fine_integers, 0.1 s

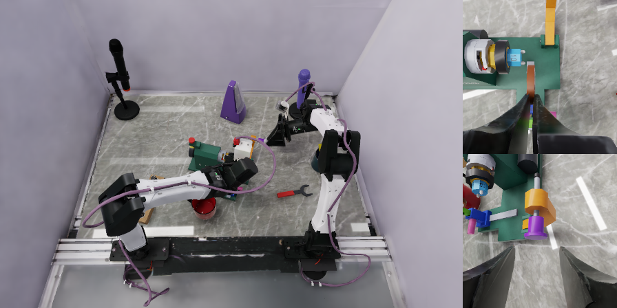R 411 -177 117, 4 93 -37, 85 -23 -48, 54. L 259 -35 155, 79 -21 -57, -26 -97 -2, 8. Camera -165 17 978, 51 -4 -86, -2 -100 3
41140,-17739,11660,-17751,-9519,-6952,5402,25902,-3518,15499,26708,-3665,13912,785

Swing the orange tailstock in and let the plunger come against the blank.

40945,-17688,11991,-17722,-9474,-6913,5262,25902,-3518,15499,26702,-3677,13910,0
